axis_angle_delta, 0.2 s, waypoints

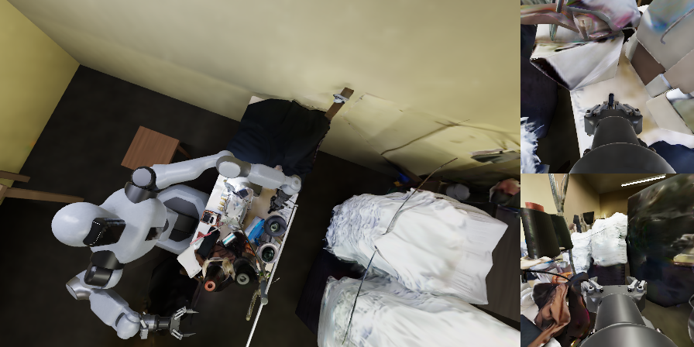R 413 -331 242, 92 26 -29, 26 -97 -2, 90. L 568 300 14, -16 -46 -87, -95 32 1, 17. Camera 532 215 1549, -7 17 -98, 94 35 0

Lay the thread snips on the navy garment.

left position: 0.5 1.2 2.4; rotation: -0.38 -0.69 0.62 0.4; gripper: 0.0
